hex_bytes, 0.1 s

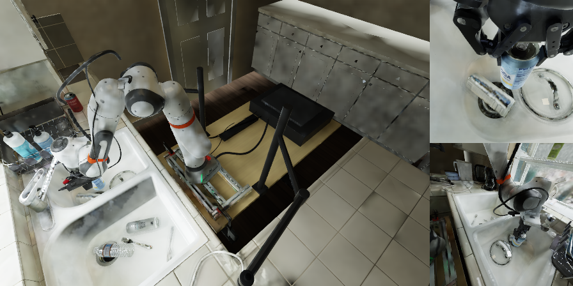R -640 961 563, -12 98 14, 84 2 54, 65. Camera 918, 0 77 64, 100 0 0

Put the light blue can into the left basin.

7FE7FF80680B80980443B
